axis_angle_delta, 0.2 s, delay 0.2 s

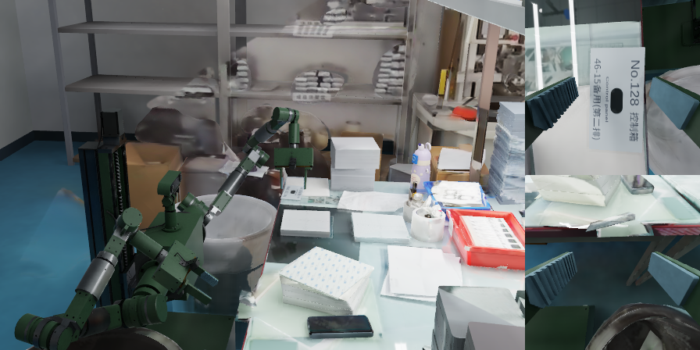R 303 -430 38, 80 0 -60, -1 -100 -1, 86. L 478 381 39, 3 -40 -92, -100 5 -6, 86. Base. Camera 610 -1779 873, -11 93 -34, 99 12 0

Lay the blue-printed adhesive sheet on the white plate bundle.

left position: -0.2 1.0 -0.4; rotation: -0.62 0.66 -0.42 2.4
